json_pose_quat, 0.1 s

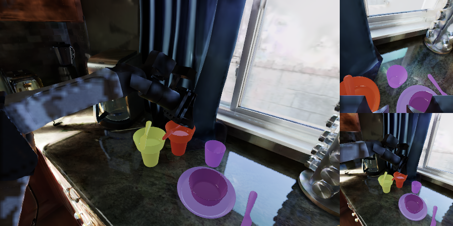R 517 -141 205, 73 -40 -56, -40 -91 13, 30. Camera 131 -381 490, 68 56 -47, 64 -77 2
{"arm": {"position": [0.517, -0.141, 0.205], "rotation": [0.155, 0.869, -0.152, 0.445], "gripper": 0.030}}

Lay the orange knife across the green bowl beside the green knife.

{"arm": {"position": [0.508, -0.097, 0.207], "rotation": [0.080, 0.878, -0.089, 0.464], "gripper": 0.036}}
